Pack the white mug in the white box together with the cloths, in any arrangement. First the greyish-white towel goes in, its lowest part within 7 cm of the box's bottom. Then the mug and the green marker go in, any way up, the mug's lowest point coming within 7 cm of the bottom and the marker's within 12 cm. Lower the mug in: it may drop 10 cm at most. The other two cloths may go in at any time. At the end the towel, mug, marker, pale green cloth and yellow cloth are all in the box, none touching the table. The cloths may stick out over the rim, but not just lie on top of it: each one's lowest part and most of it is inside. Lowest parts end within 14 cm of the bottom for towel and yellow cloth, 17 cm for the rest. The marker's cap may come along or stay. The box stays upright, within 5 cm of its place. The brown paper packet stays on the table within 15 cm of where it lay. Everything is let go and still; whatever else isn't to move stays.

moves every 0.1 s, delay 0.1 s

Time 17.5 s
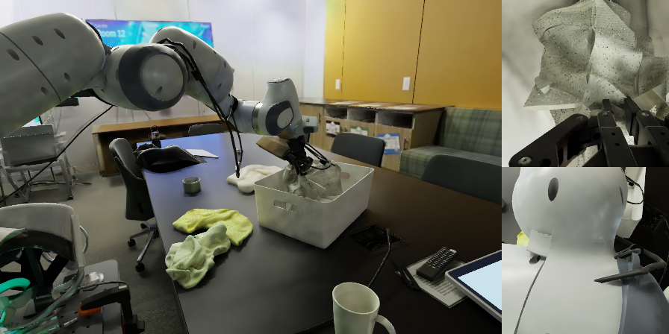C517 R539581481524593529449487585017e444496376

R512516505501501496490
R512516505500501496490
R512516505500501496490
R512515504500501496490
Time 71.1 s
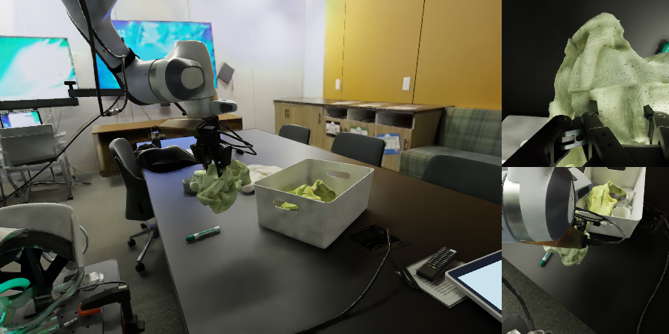C517 R472559436510599507421504561041e409439342

R507468516502497502490
R498484507501497503490
R493492504500497504490
R492493503500498504490
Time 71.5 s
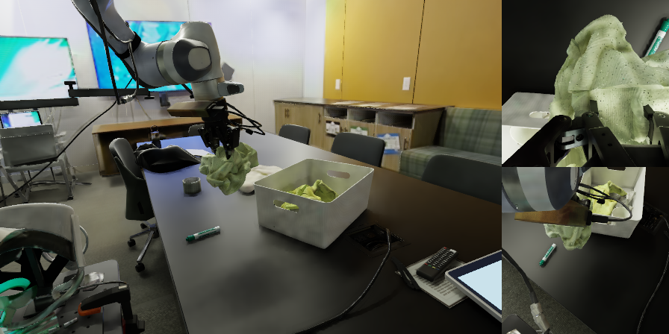C517 R476553439512599508421504561041e409439342

R493493503500498504490
R495493503501498503490
R497494502
R498496500
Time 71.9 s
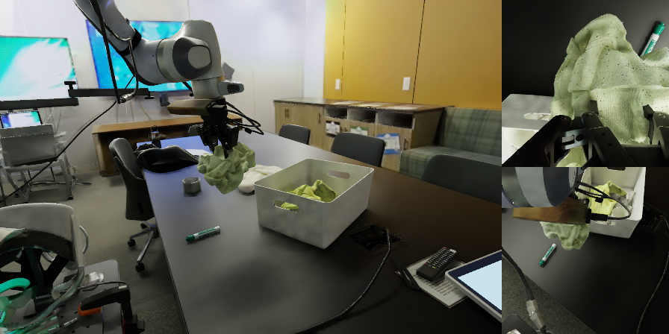C517 R474552440508599509420501559041e409439342

R499498499
R499499499
hold
hold
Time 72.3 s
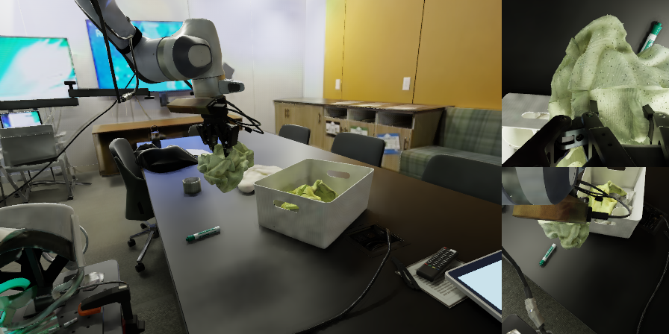C517 R474552440508599509419501559041e409439342

hold
hold
hold
hold
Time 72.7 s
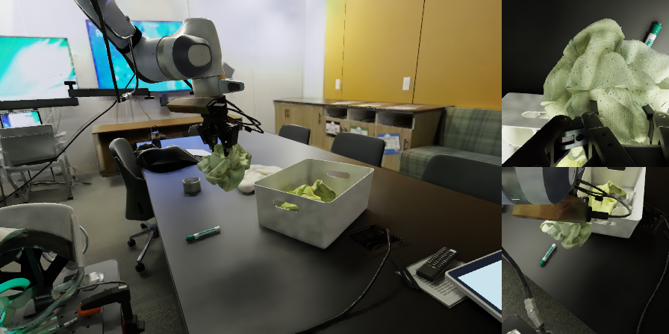C517 R474551440508599509419501559041e409439342

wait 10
R512499507501500499490
R523499515503500497490
R536499523504500496490
R546500531505500495490
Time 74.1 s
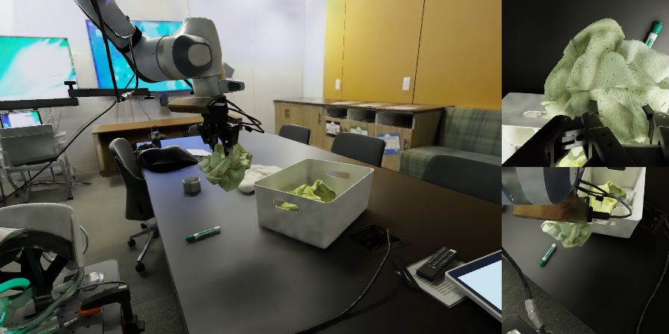C517 R476550441509599511420501560041e410439342

R552503536505499494490
R545506533504498495490
R547508533504498494490
R549507535504498494490
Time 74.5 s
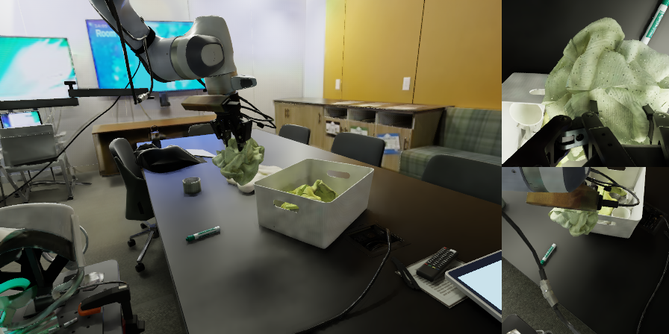C517 R485549446512598515421500561041e413442345

R553506537504498493490
R546506532503498494490
R547506533503497493490
R549506534504497493490
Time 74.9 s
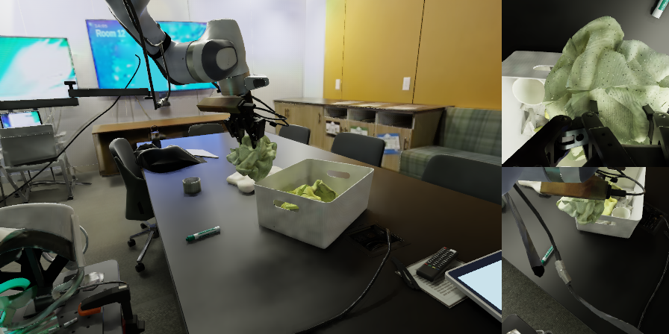C517 R496549454516597520421501561041e419446351

R553506537504497492490
R546506531503498493490
R547507532503498493490
R549507534504498493490
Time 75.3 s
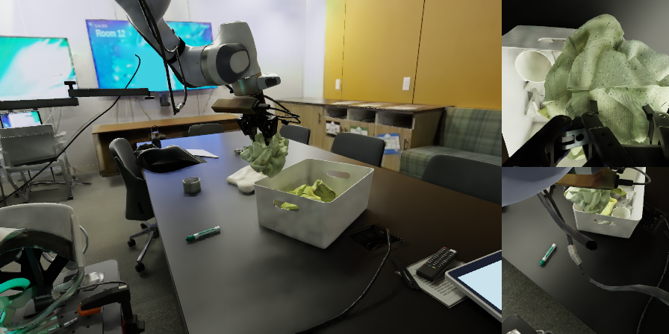C517 R505549460520595523421501561041e424450355

R553507537505498492490
R547507532504498493490
R548509533503498493490
R549508534503497493490
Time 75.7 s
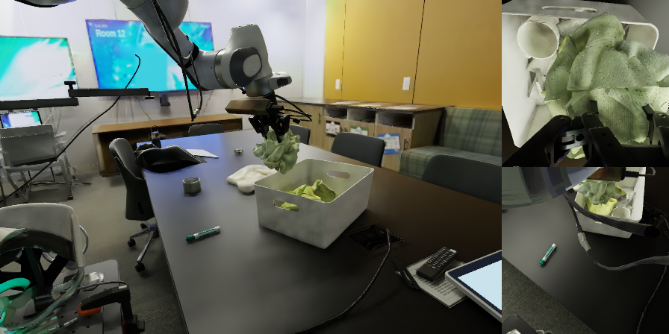C517 R516548467523593528421502561041e429456359

R553507537504497492490
R546508532503498493490
R546516531503498493490
R546524532503498493490
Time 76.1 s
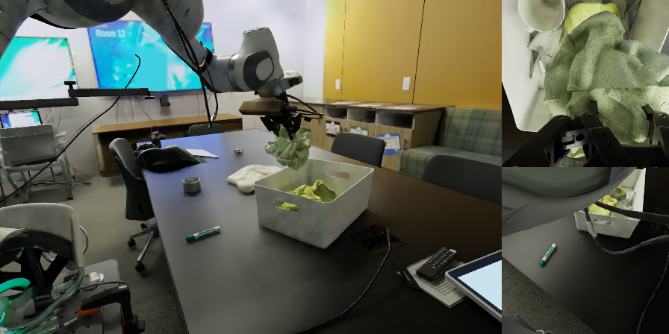C517 R526548474527591532421502561041e434464364

R548529534503498492490
R541526529503498493490
R535535526502498493490
R529542522501498494490
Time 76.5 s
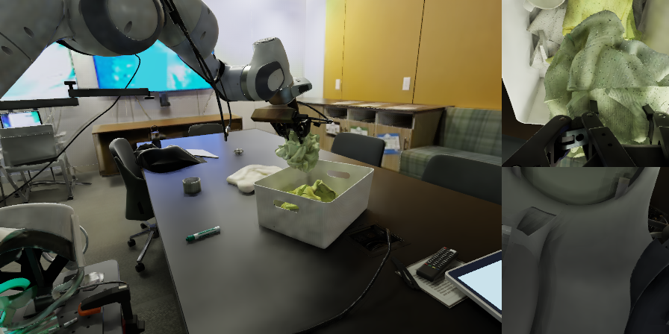C517 R535553480529589535421502561041e440474368

R526549521501498494490
R522542518501498494490
R520545516500498495490
R517544514500498495490
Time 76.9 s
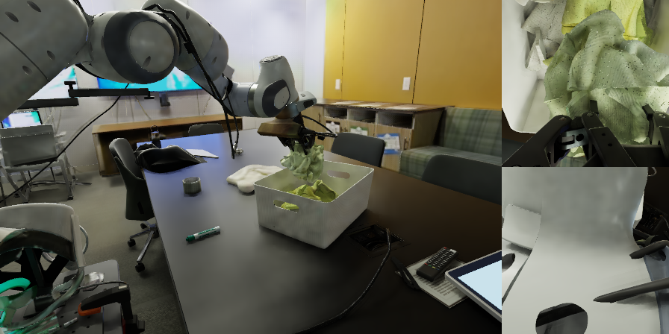C517 R539564484530588536421502561041e443485372

R515543514500498495490
R513540513500498495490
R511533512500498495490
R510528512500498495490
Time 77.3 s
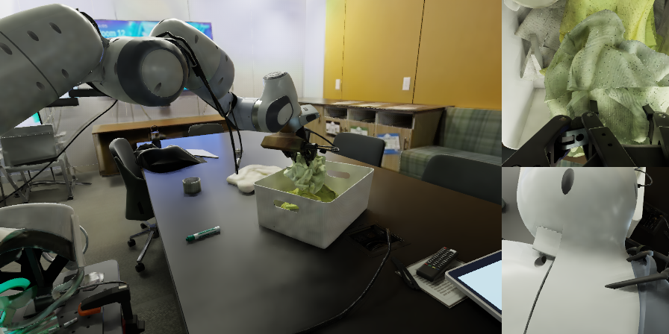C517 R541574485530588536421502561041e445493374

R509524511499498495490
R508521510499498495490
R507520509499498495490
R507520508499498495490
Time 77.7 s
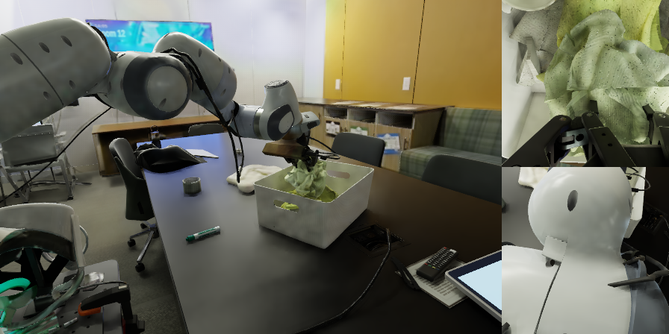C517 R542579486530588537421502561041e446498375

R507519508499498495490
R506519508499498495490
R506518507499498495490
R505516507499498495535
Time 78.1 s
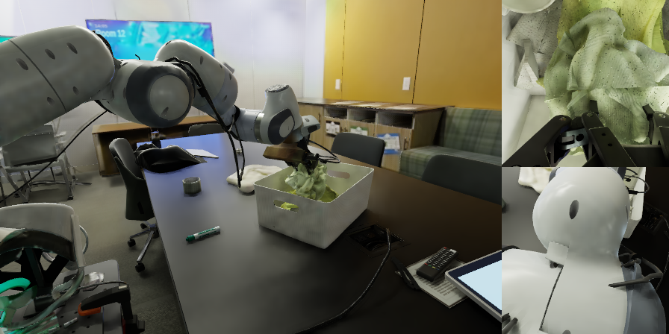C517 R542582487530588537421502561041e446502376

R505513506499498495535
R505510506499498495535
R505509506498498495528
R504510506498498495520
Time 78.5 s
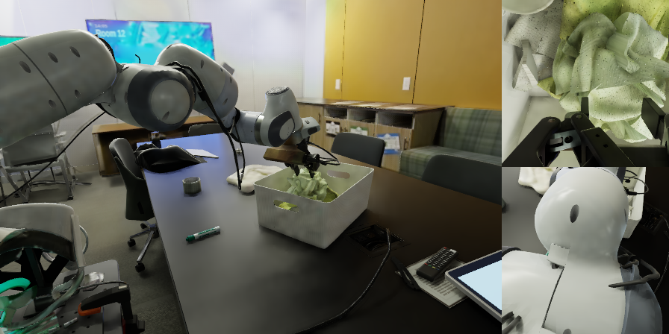C517 R543583487531588537421502561060e446503376

R504511505498498495511
R503511504499498496500
R503507504
R503502502
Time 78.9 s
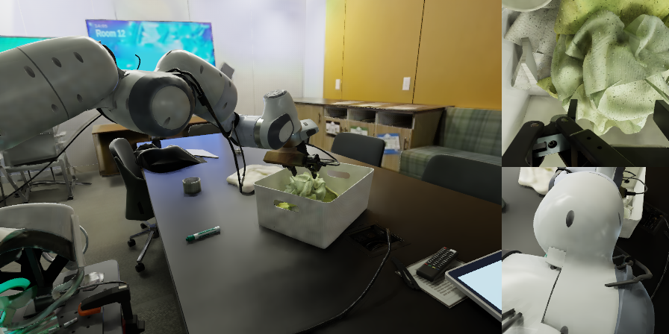C517 R543586488533587536420505560076e446506377

R503498501
R502496500
R500496499
R499499499
